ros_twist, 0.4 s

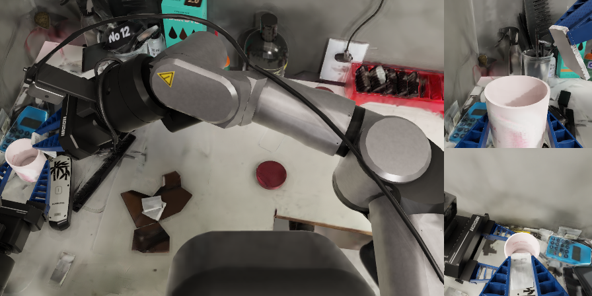R 396 265 190, -3 83 -55, 100 4 1, 21. L 394 310 107, 98 -21 0, -21 -98 0, 53. Camera -1 10 857, 49 -2 -87, -2 -100 1

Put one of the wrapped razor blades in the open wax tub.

right_twist: {linear: {x: 0.002, y: 0.111, z: 0.007}, angular: {x: 0.27, y: 0.02, z: 0.00}}
right_gripper: {position: 0.000}
left_twist: {linear: {x: 0.000, y: 0.000, z: 0.000}, angular: {x: 0.00, y: 0.00, z: 0.00}}
left_gripper: {position: 0.011}
